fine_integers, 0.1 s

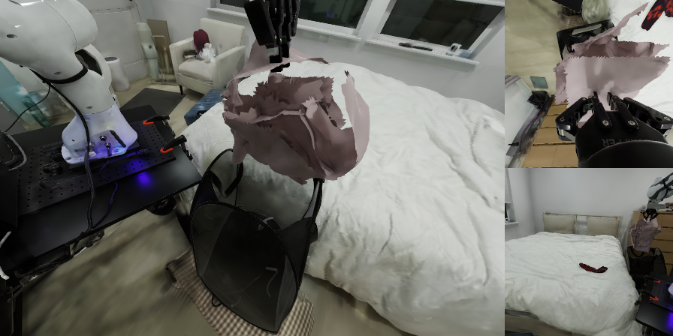R 313 -457 536, 10 -30 -95, 95 31 0, 25. Camera 46 -698 637, 47 48 -74, 78 -62 9
31272,-45726,53555,16818,23204,-2783,2490

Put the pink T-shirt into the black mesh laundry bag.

30287,-46324,48461,17581,22356,-3206,32
